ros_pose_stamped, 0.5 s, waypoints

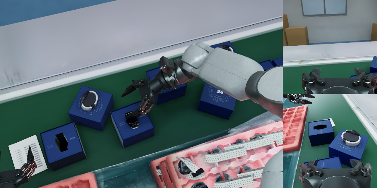R 589 -154 128, 6 76 -65, 99 -10 -3, 88. L 528 214 165, 95 -13 -28, -14 -99 1, 89. Camera 99 -49 1036, 49 -16 -86, -32 -95 0
right_pose: {position: {x: 0.5893, y: -0.1536, z: 0.1281}, orientation: {x: -0.678, y: -0.603, z: -0.302, w: 0.293}}
right_gripper: {position: 0.0881}
left_pose: {position: {x: 0.5280, y: 0.2142, z: 0.1651}, orientation: {x: 0.799, y: -0.052, z: 0.597, w: 0.044}}
left_gripper: {position: 0.0894}

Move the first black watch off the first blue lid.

right_pose: {position: {x: 0.6264, y: -0.1035, z: 0.1414}, orientation: {x: -0.792, y: -0.504, z: -0.280, w: 0.200}}
right_gripper: {position: 0.0894}
